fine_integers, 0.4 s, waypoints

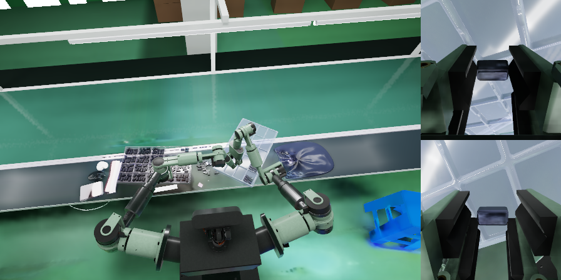R 493 -168 100, 8 -1 -100, -82 -57 -6, 37. L 478 -143 91, 20 -29 -94, 83 56 0, 25. Camera -186 23 1361, 56 -3 -83, -10 -100 -3
49346,-16827,10007,-27580,14366,-1097,3669,47770,-14296,9079,13135,24911,-2395,2522

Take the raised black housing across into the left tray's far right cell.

51119,-19108,12187,-27560,14382,-1106,3761,47760,-14299,9078,13138,24909,-2396,2081
